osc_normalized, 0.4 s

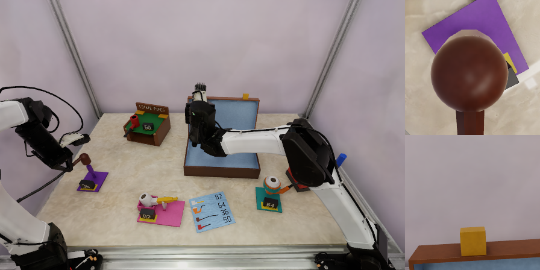R 477 24 242, 100 -5 2, -5 -100 -1, 47. L 267 470 118, 8 -10 -99, -55 -84 4, 7. Camera -172 28 638, 76 -1 -65, -1 -100 1

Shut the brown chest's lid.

[0.000, 0.001, 0.002, 0.003, -0.006, -0.008, -0.06, -0.001, -0.003, 0.000, -0.004, 0.001, -0.001, 1.00]
